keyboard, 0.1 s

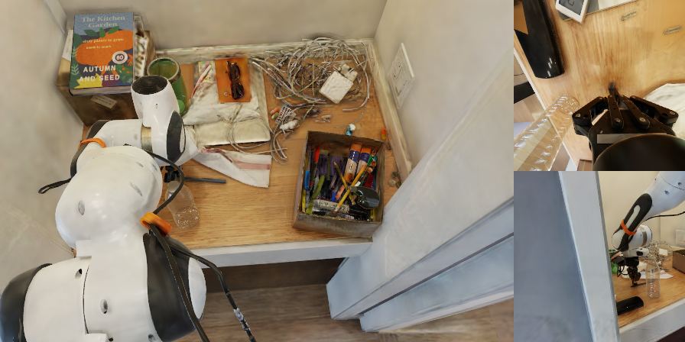R -212 928 461, -1 100 -9, 9 9 99, 7. Camera 943, 0 89 46, 100 0 0

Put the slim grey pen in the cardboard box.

> r12 w1 x7
